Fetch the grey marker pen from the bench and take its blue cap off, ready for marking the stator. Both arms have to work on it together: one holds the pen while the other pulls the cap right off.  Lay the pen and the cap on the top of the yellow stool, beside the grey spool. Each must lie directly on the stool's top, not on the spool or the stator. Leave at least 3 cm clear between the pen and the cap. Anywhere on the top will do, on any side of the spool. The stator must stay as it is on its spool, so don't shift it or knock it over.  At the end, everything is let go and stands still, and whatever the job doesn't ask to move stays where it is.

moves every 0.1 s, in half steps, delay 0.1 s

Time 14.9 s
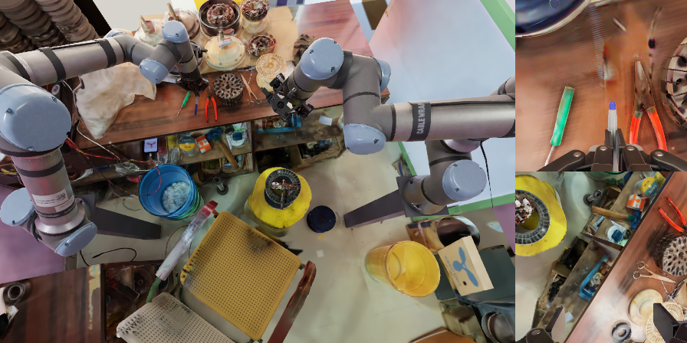C571 R515680364485595528426471560087 L430730413500600499600500498007

R401574320511428480500
R393596265514410475500
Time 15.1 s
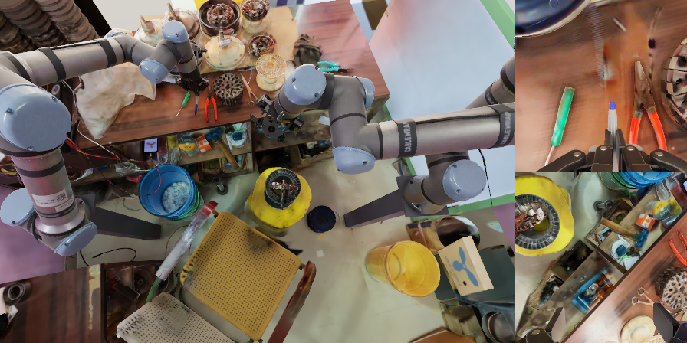C571 R508685352485595527415474545087 L430730413500600499600500498007

R422576318512432482500
R419596269514416478500
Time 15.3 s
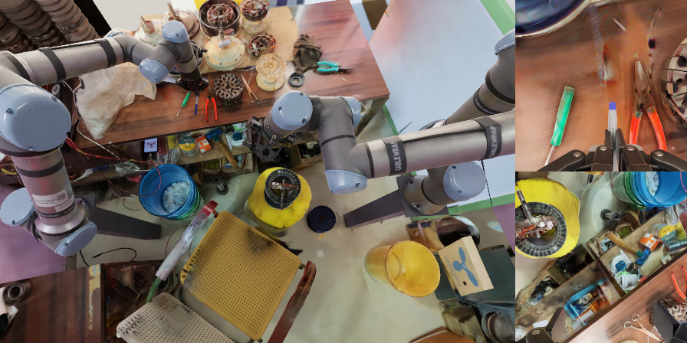C571 R501690339485595527407477530087 L430730413500600499600500498007

R444574322511436485500
R446590279513422481500
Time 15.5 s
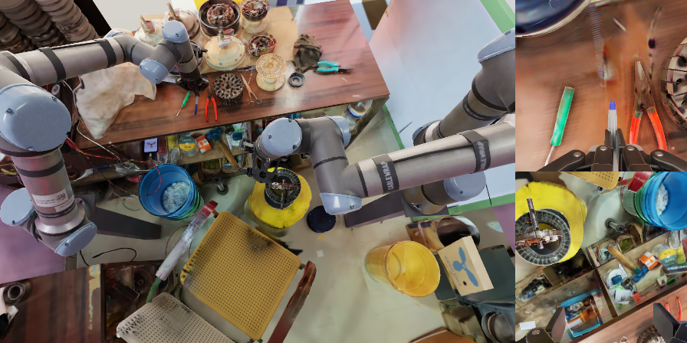C571 R497695327485595527403480514087 L430730413500600499600500498007

R454602252517414479500
R466584297515430483500
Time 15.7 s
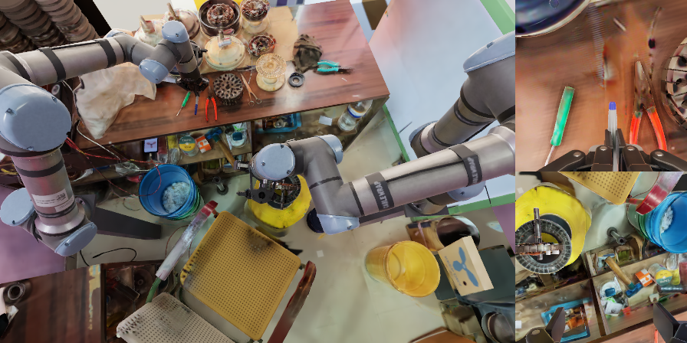C571 R493700315484595527401484499087 L430730413500600499600500498007

R477590282516426481500
R489588288515428483500
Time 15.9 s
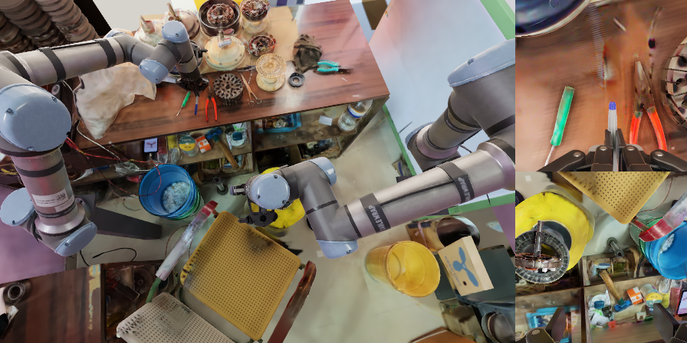C571 R491706301483595528402488482087 L430730413500600499600500498007

R498586294515430483500
R504578317513438484500
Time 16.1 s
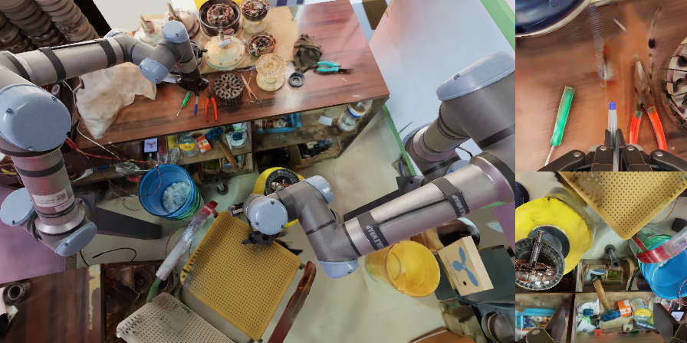C571 R490711289483594528406493467087 L430730413500600499600500498007

R505560360511452488500
R505540406507468493500
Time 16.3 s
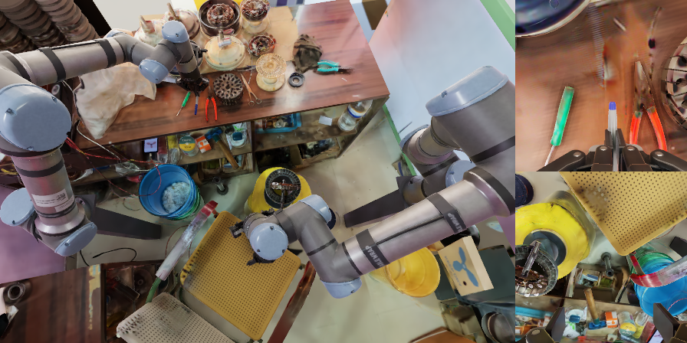C571 R490716277482594529411497455087 L430730413500600499600500498007

R504524446505482497500
R502512472502490499500
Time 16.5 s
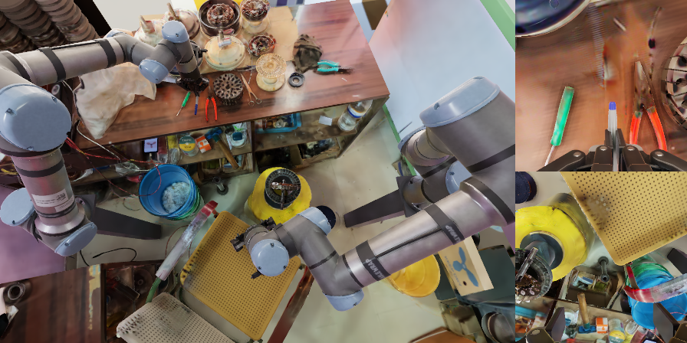C571 R490719271482594529415500448087 L430730413500600499600500498007

R500506486
R500504493
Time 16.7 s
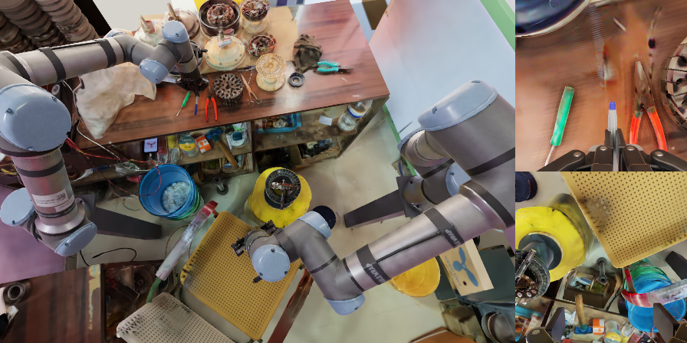C571 R491720269481594529416500446087 L430730413500600499600500498007

R499502496
hold
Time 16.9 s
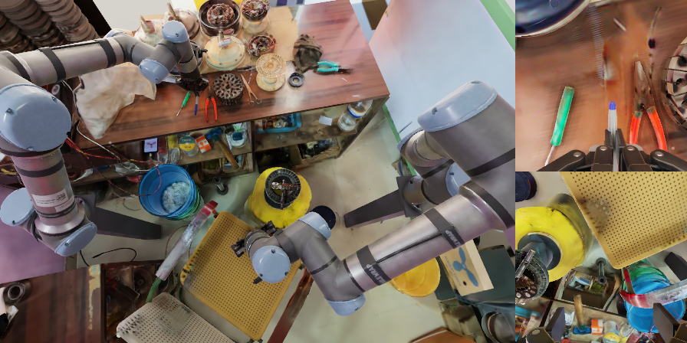C571 R490720268481594529416500445087 L430730413500600499600500498007

hold
hold
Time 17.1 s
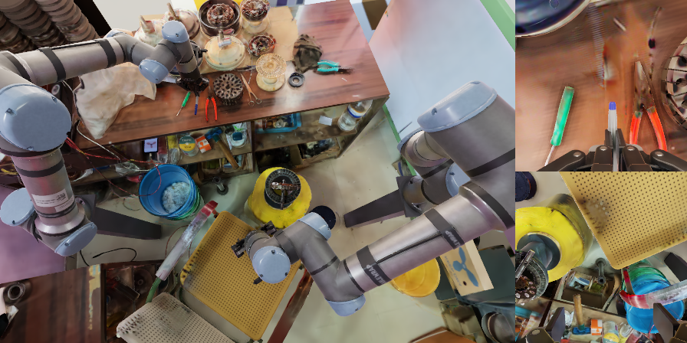C571 R490720268481594529417500445087 L430730413500600499600500498007

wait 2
L504500495
L518500480500498500493
L539500458500494500493
L566500427500490500493
L592498397502484499493
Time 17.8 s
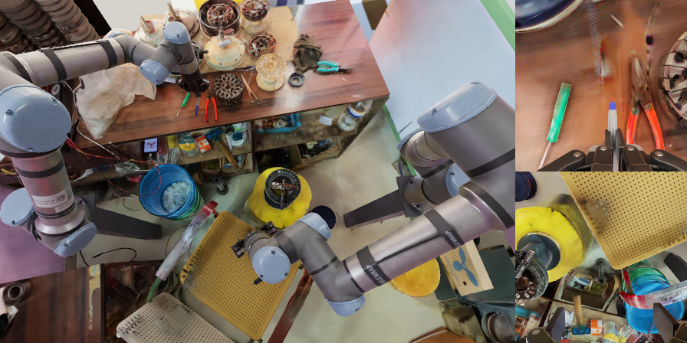C571 R491720268481594529417500445087 L432731411500600499600500499007

L612498363502478499493
L629498332502474499493
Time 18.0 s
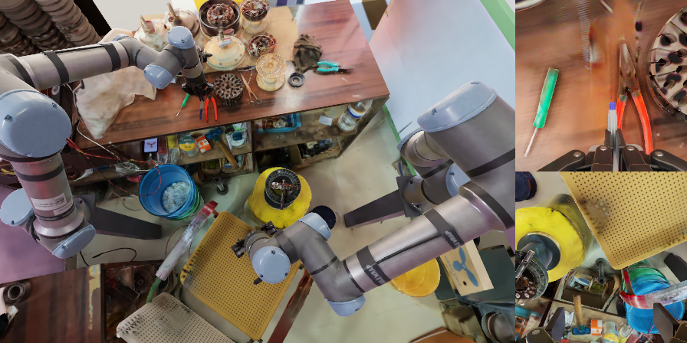C571 R491720268481594529417500445087 L437731406500600500600500502007

L639500304500470500493
L644500276500468500493
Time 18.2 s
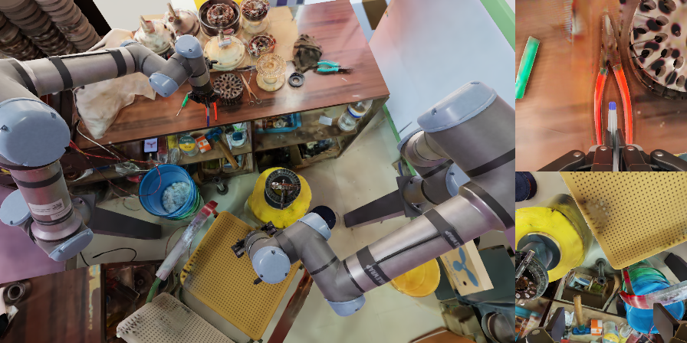C571 R491720268481594529417500445087 L445730396500600500600500507007

L610500321500476500493
L607500304500474500493
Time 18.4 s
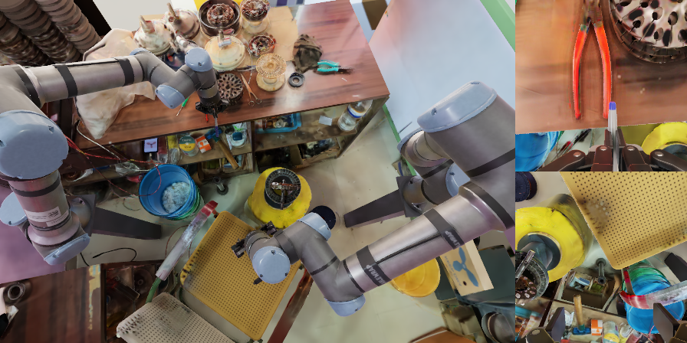C571 R491720268481594529417500445087 L453730384500600500599500514007

L603500287500472500493
L603500255500468500493
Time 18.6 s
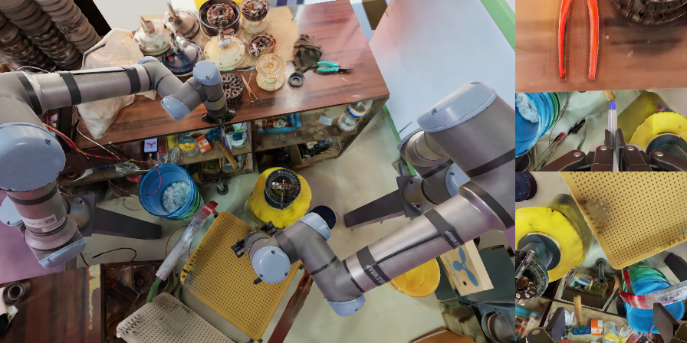C571 R491720268481594529417500445087 L460730373500600500598500519007

L579500301500474500493
L571500287500472500493
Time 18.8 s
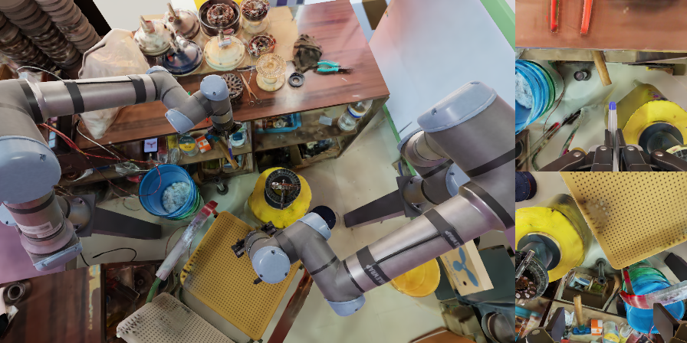C571 R491720268481594529417500445087 L466730359500600500597500525007

L563500276500470500493
L557500256500468500493
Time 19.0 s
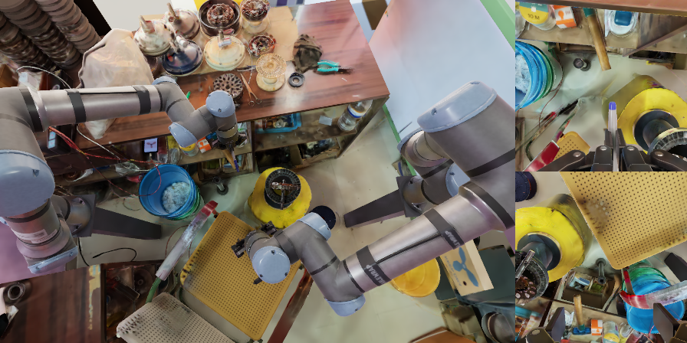C571 R491720268481594529417500445087 L471731347500600500595501531007

L542498305500476500493
L534498301500476500493
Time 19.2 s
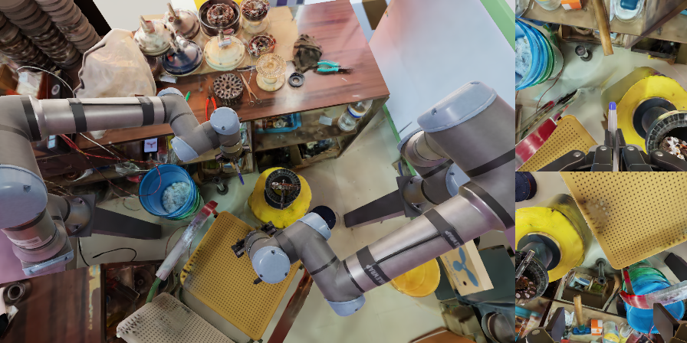C571 R491720268481594529417500445087 L474731333499600500593501537007

L524500303500476500493
L516500299500474500493
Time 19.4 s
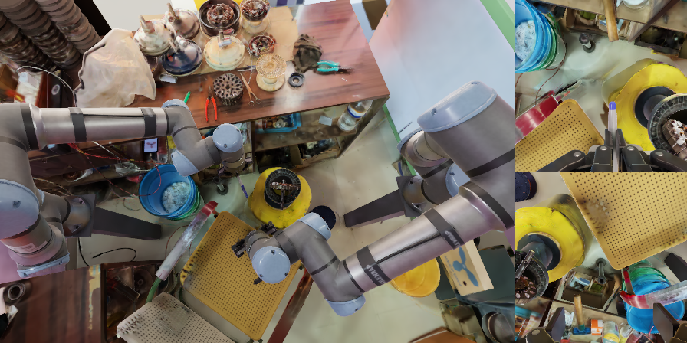C571 R491720268481594529417500445087 L476730321499600500591501542007

L509500303500474500493
L503500322500478500493
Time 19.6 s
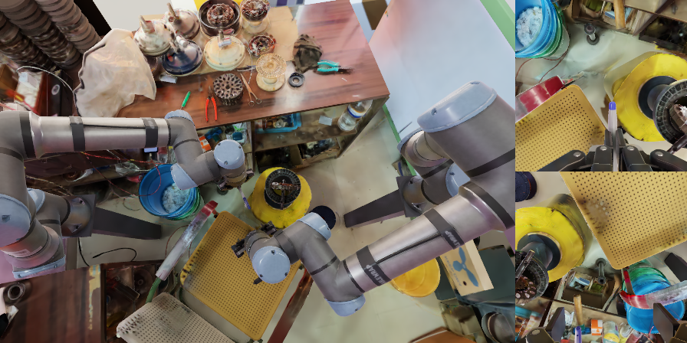C571 R491720268481594529417500445087 L478730309499600500589501546007

L499500352500482500493
L498500392500486500493
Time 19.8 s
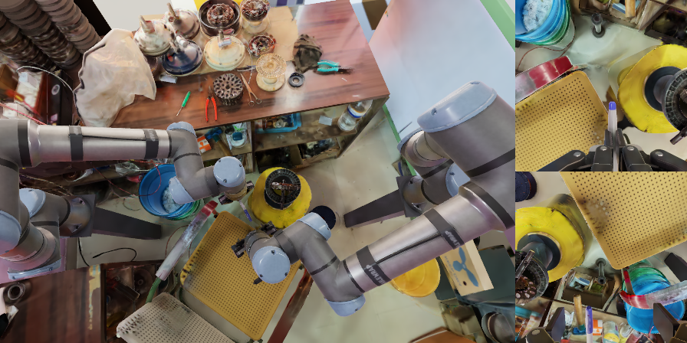C571 R491720268481594529417500445087 L478730298499600500586501551007

L497500429500492500493
L499500460
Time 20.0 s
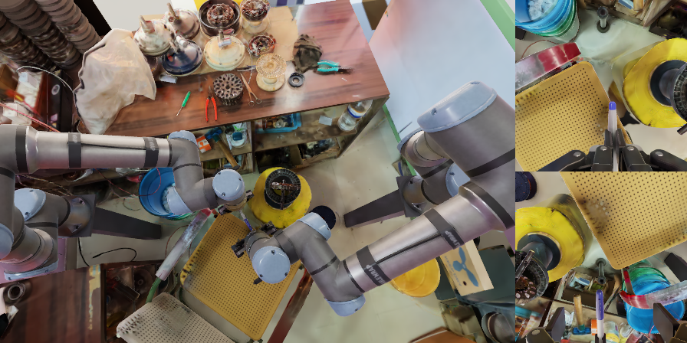C571 R491720268481594529417500445087 L478730291499600500585501553007

L498500480
L499500488
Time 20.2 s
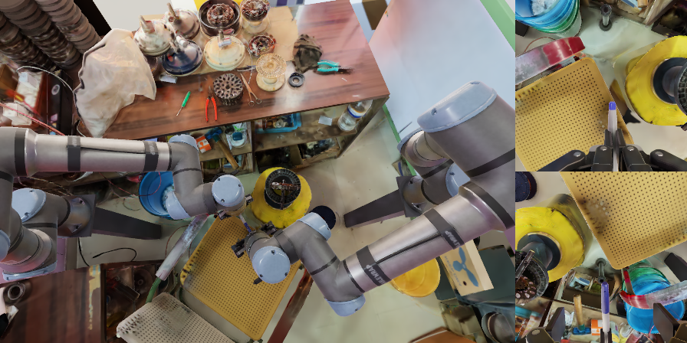C571 R491720268481594529417500445087 L478731288499600500584501554007

L499500496
hold
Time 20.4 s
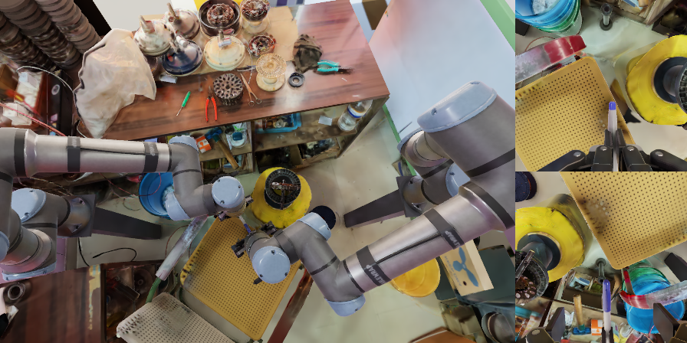C571 R491720268481594529417500445087 L478731287499600500584501555007

hold
hold
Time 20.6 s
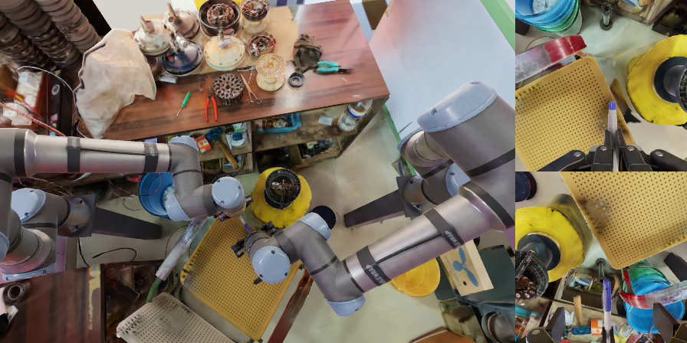C571 R491720268481594529417500445087 L478731287499600500584501555007

hold
R498510504500500500470
R493518507500500500470
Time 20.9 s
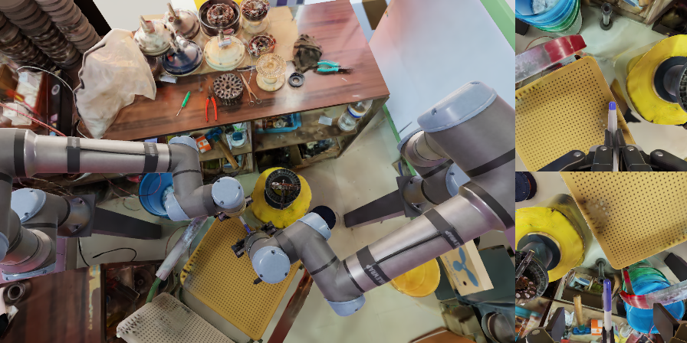C571 R490720268481594529417500445087 L478731287499600500584501555007

R491528511500500500470
R490538514
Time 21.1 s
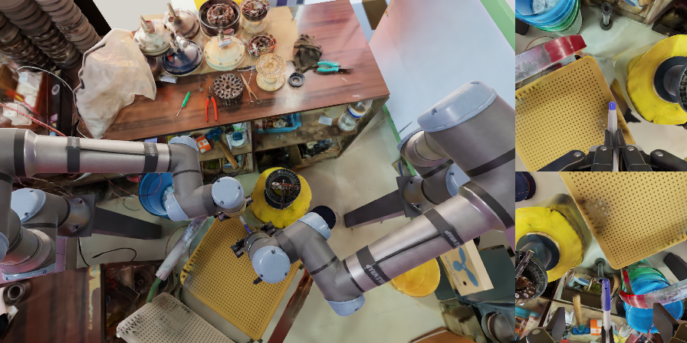C571 R490720268481594528417500445079 L478731287499600500584501555007

R490542514502500499487
R491544516
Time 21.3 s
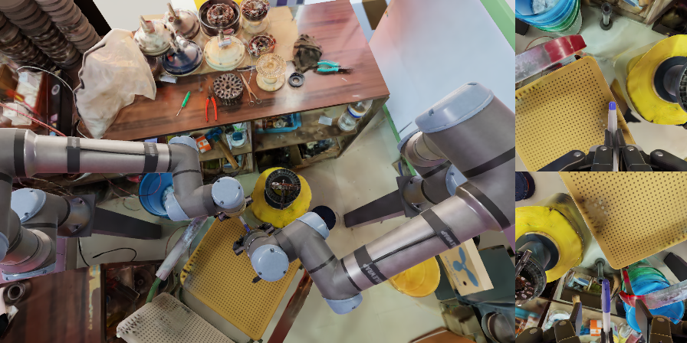C571 R489722269481594528417500445057 L478731287499600500584501555007

R491544516
R491544516
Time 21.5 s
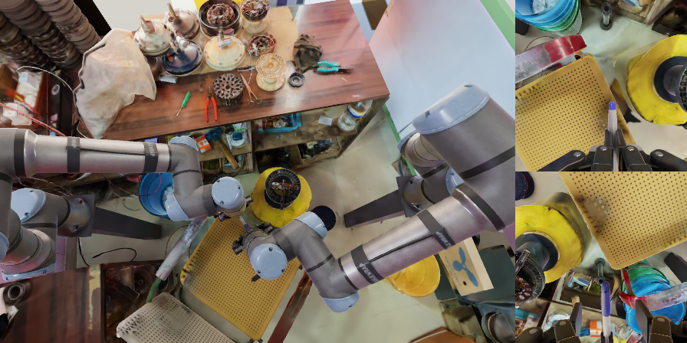C571 R489724269481594528417500445057 L478731287499600500584501555007

R493544515
R493544515
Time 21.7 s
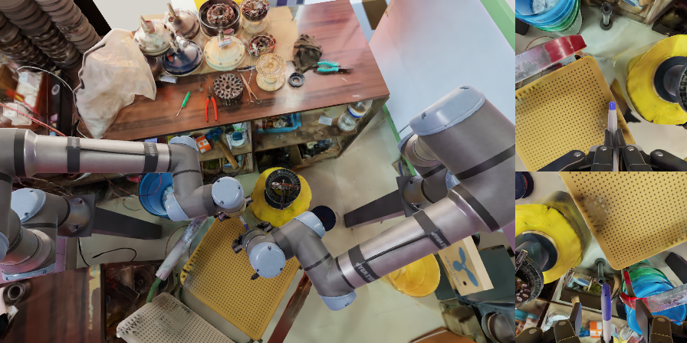C571 R488726270481594529417500445058 L478731287499600500584501555007

R495534511500500500460
R499526508499500498460
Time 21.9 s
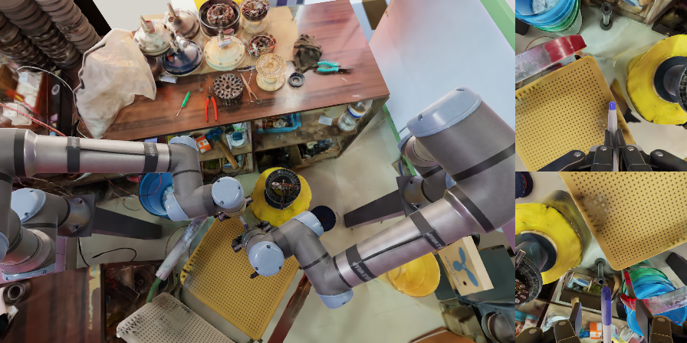C571 R488729271481594529417500445058 L478731287499600500584501555007

R499516506499500498460
R501512504
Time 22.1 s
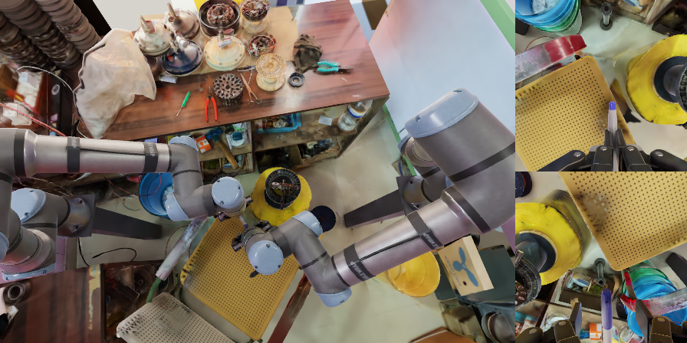C571 R487730271481594529417500445050 L478731287499600500584501555007

R501508502502500499460
R501506502502500499474
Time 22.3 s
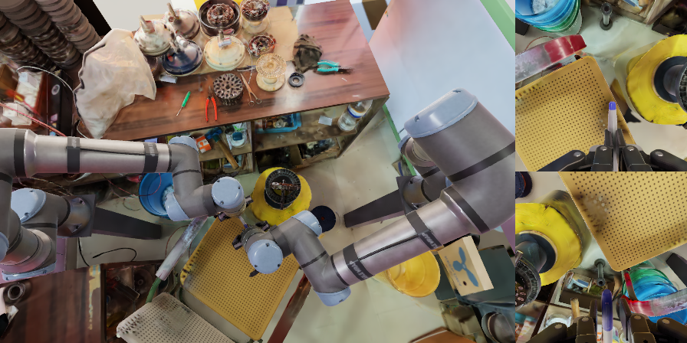C571 R487731271481594528417500445022 L478731287499600500584501555007

R501506502502500499482
R501504502502500499482
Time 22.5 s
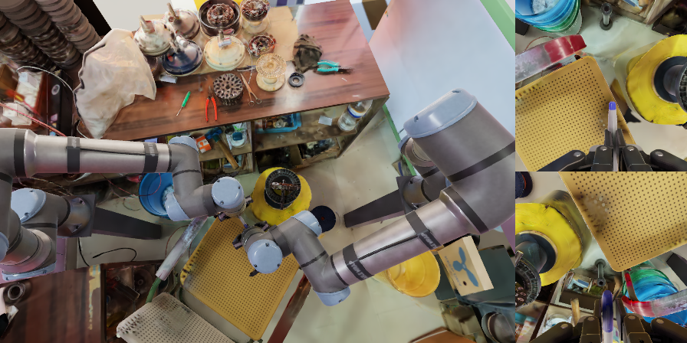C571 R487731272481594528417500445015 L478731287499600500584501555007

R501502502500500500488
R500502500500500500488
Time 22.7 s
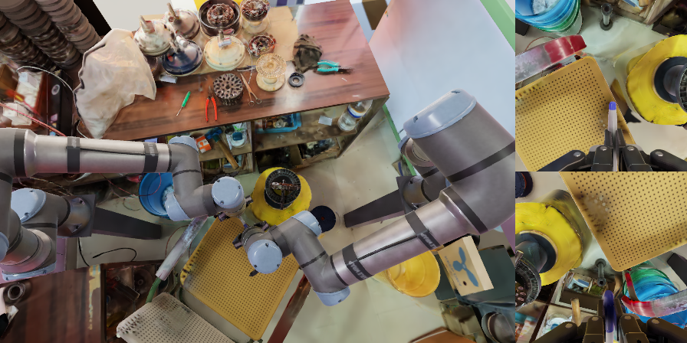C571 R487731272481594529417500445011 L478731287499600500584501555007

R500500500500500500488
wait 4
R504500495
R508500490
R512500482
R516498474
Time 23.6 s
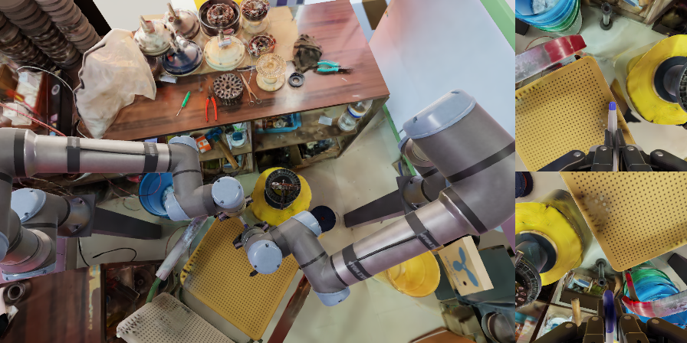C571 R488732272481594529417500445011 L478730287499600500584501555007

R516498477
R516496477
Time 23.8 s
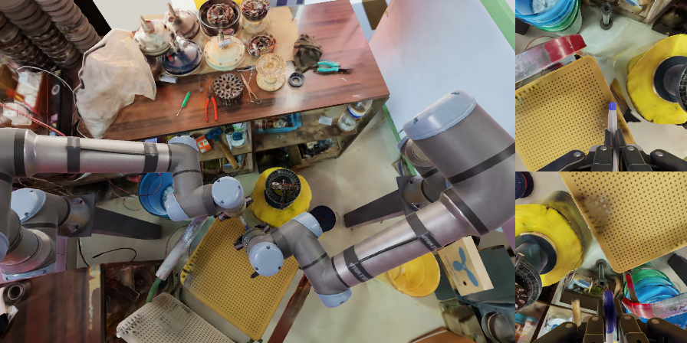C571 R488732270481594529417501445011 L478730287499600500584501555007

R514496475
R516496477
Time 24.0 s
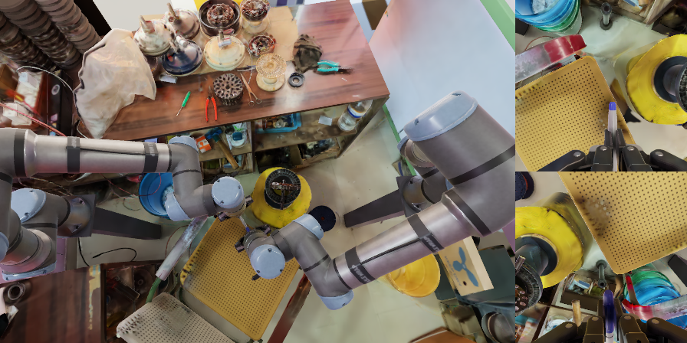C571 R489732269481594529417501445011 L478730287499600500584501555007

R514496475
R514496475
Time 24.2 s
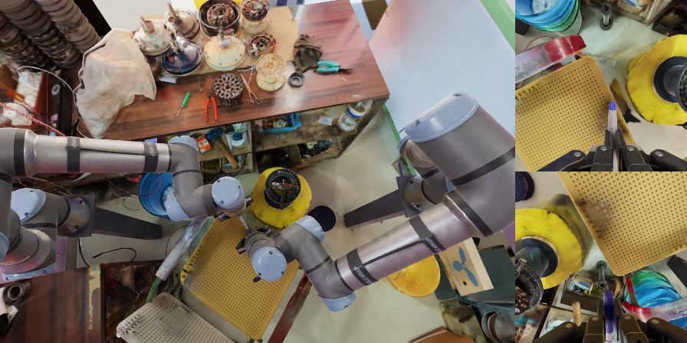C571 R490732268482594529417501445011 L478730287499600500584501555007

R514496478
R512496479
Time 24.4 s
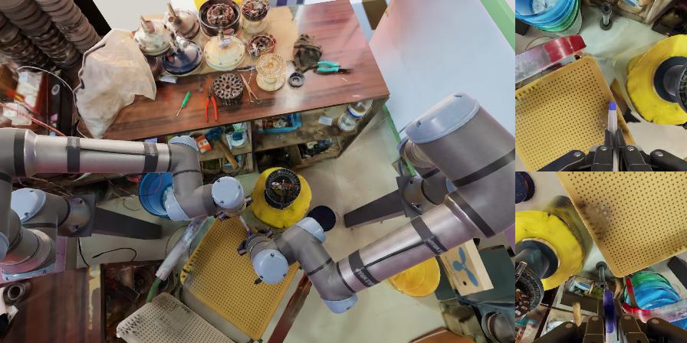C571 R491732266482594529417501445011 L478730287499600500584501555007

R511496480
R510496483
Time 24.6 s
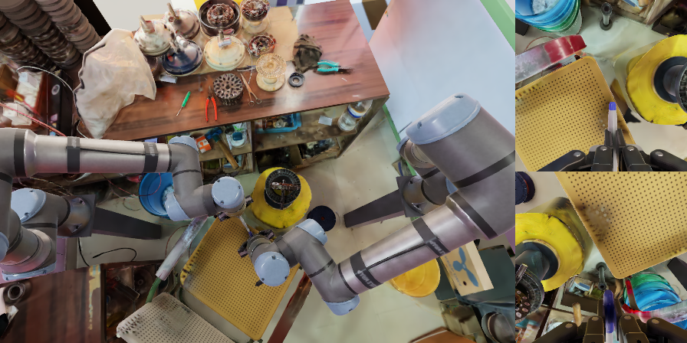C571 R492732265482594529417501445011 L478730287499600500584501555007

R509494484
R507494485
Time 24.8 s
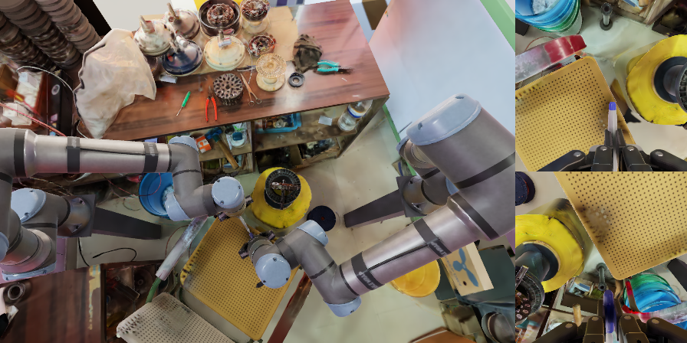C571 R493732264482594529417501445011 L478730287499600500584501555007

R508494487
R506496488
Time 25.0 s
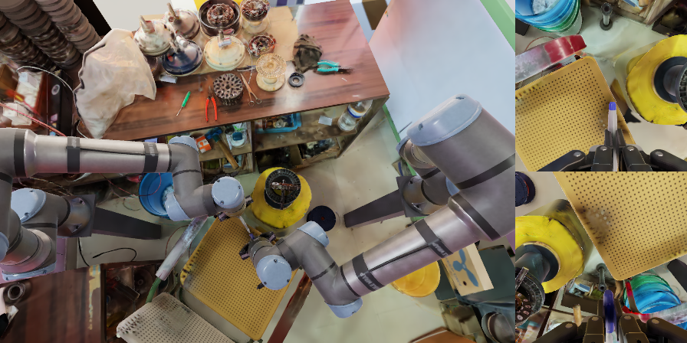C571 R493732263482594529417501445011 L478730287499600500584501555007

R505496489
R505496489
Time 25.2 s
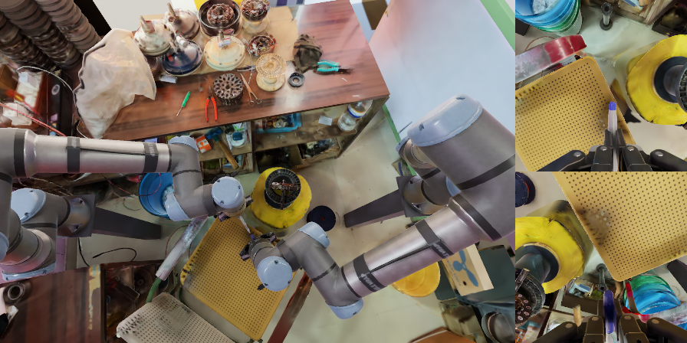C571 R494732263482594529417501445011 L478730287499600500584501555007

R506496491
R506496491
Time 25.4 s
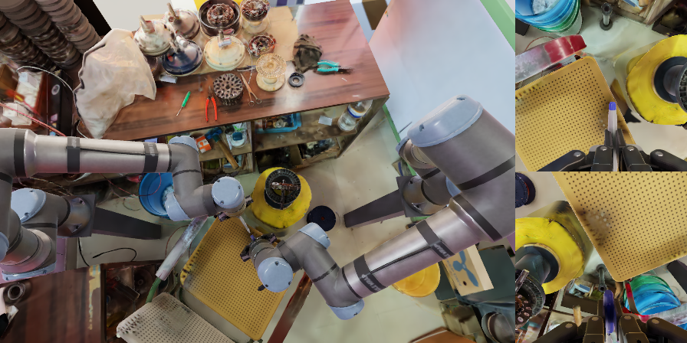C571 R494732262482594529417501445011 L478730287499600500584501555007

R506496491
R504496492
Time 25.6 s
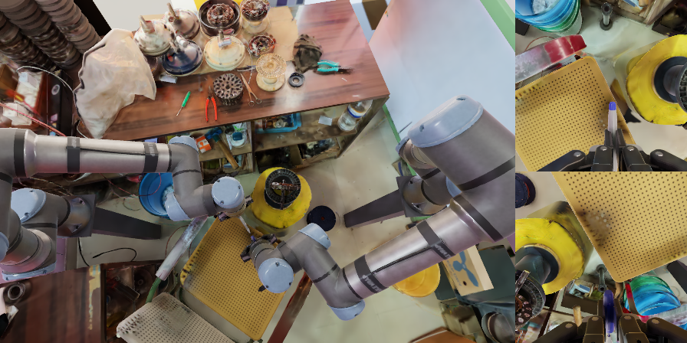C571 R494732262482594529417501445011 L478730287499600500584501555007

R504496492
R504496492
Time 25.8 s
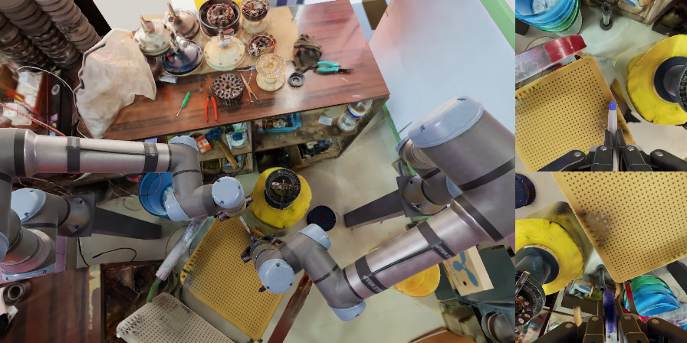C571 R494732261482594529417501445011 L478730287499600500584501555007

R504494492
R503494491
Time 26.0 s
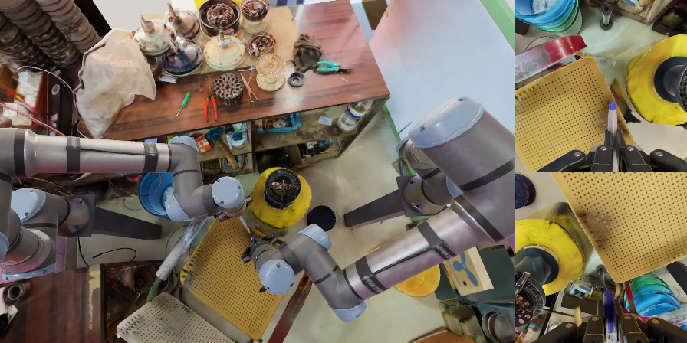C571 R495732261482594529417501445011 L478730287499600500584501555007

R503494491
R504496492
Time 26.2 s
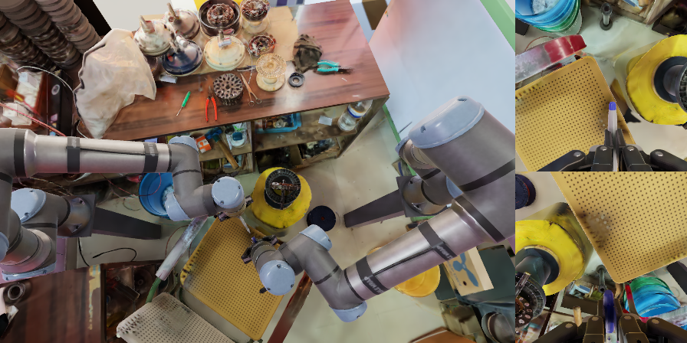C571 R495732261482594529417501445011 L478730287499600500584501555007

R503496493
R501496494
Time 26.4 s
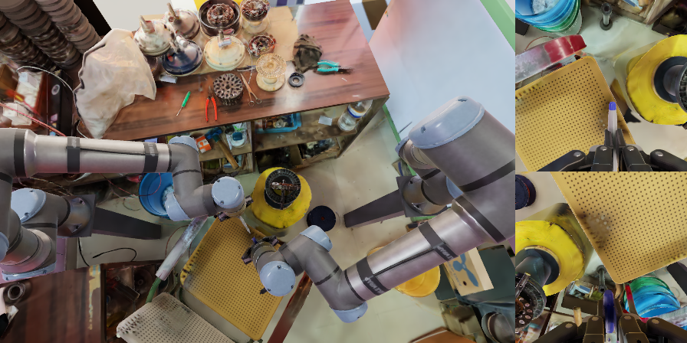C571 R495732260482594529417501445011 L478730287499600500584501555007

R502496496
R500496497
